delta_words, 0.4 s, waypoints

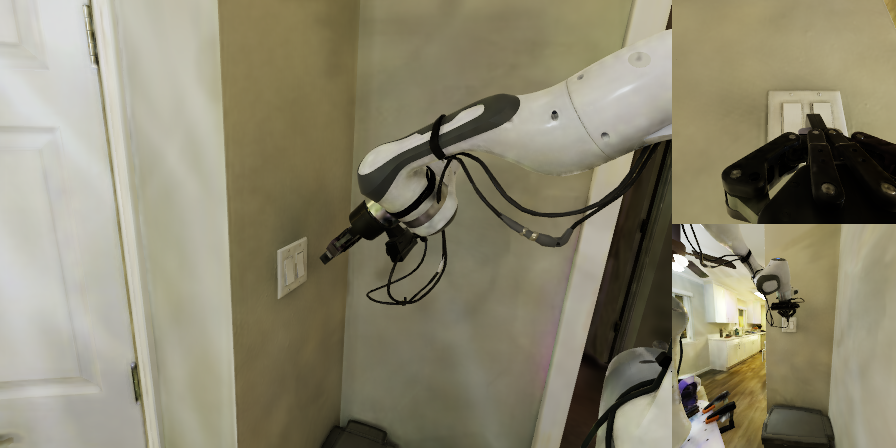R -14 280 761, -63 72 29, -44 -1 -90, 0. Camera 651, 1 26 97, 100 -3 0

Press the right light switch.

R left 3 up 3 away 5 tipaway 1
